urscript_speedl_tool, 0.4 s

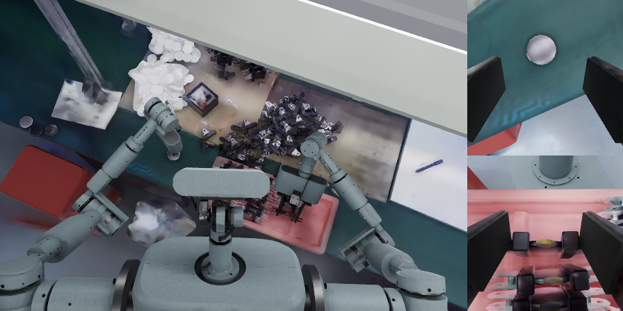R 201 1269 225, -22 77 -60, -93 1 36, 59. L -213 1227 467, 0 100 0, 62 0 -79, 66. Camera 1339, 1 94 33, 100 -1 0

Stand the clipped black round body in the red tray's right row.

speedl(in_tool([-0.021, 0.016, 0.029, 0.00, 0.00, 0.01]), a=5) # right
rq_move(93) # right
speedl(in_tool([0.000, 0.000, 0.000, 0.00, 0.00, 0.00]), a=5) # left
rq_move(63) # left
